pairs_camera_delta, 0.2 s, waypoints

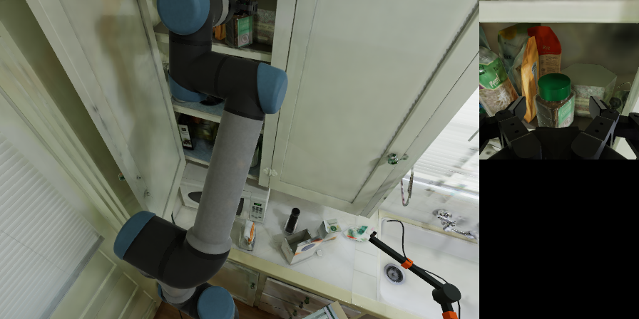R -18 -379 633, 25 -51 83, 96 21 -16, 78. Camera 1322, 1 -65 -76

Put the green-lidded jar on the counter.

position x=+2 y=-7 z=+14 grip=-1
